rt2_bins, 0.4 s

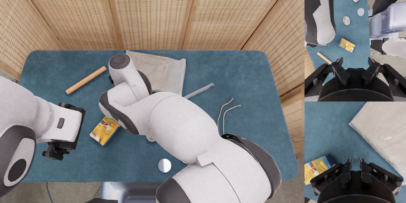R 571 130 48, -1 0 -100, 63 -78 -1, 24. L 337 242 326, 2 0 -100, -100 3 -2, 85. Camera 263 -6 860, 36 3 -93, 10 -100 0

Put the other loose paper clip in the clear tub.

0 127 128 127 129 129 128 183 128 128 128 128 128 128 0
